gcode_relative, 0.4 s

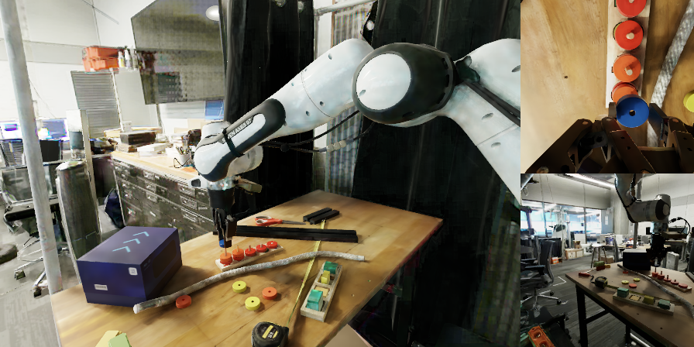R 714 45 83, 0 -1 -100, -97 23 0, 36. Camera 93 461 471, 71 -65 -25, -68 -73 -5

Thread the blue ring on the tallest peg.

G91 G1 X0.2 Y0.1 Z-2.7 A0.0 B0.0 C0.0 S0.4
